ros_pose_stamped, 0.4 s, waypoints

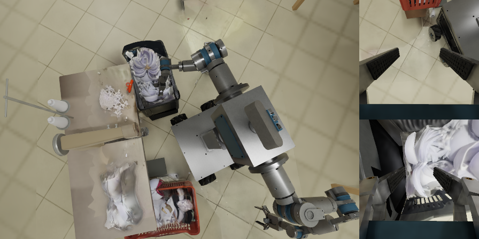R 252 -539 -93, 20 -8 -98, -33 -94 1, 68. L 0 613 -104, 34 -15 -93, -43 -90 -1, 92. Base. Camera 306 -41 1394, -7 -14 -99, -90 43 0
right_pose: {position: {x: 0.2523, y: -0.5389, z: -0.0935}, orientation: {x: 0.980, y: -0.166, z: 0.105, w: 0.024}}
right_gripper: {position: 0.0681}
left_pose: {position: {x: 0.0001, y: 0.6130, z: -0.1042}, orientation: {x: 0.957, y: -0.216, z: 0.188, w: 0.039}}
left_gripper: {position: 0.0915}
base: {forward: 0.0000, left: 0.0000, turn_left: 0.000}

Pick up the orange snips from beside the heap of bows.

right_pose: {position: {x: 0.2503, y: -0.5378, z: -0.0691}, orientation: {x: 0.980, y: -0.166, z: 0.105, w: 0.024}}
right_gripper: {position: 0.0698}
left_pose: {position: {x: 0.0003, y: 0.6130, z: -0.1042}, orientation: {x: 0.957, y: -0.216, z: 0.188, w: 0.039}}
left_gripper: {position: 0.0934}
base: {forward: -0.0001, left: 0.0001, turn_left: 0.000}
